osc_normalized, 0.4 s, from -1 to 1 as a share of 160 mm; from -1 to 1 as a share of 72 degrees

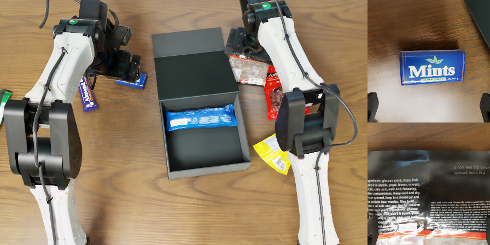R 543 -159 28, 20 -6 -98, -28 -96 0, 90. L 465 183 68, 17 -22 -96, -24 -95 18, 89. Camera 32 27 901, 34 0 -94, 0 -100 0

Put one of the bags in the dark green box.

[-0.001, 0.000, 0.002, 0.000, 0.000, 0.000, -1.00, 0.002, 0.001, 0.001, -0.003, 0.002, 0.003, -1.00]
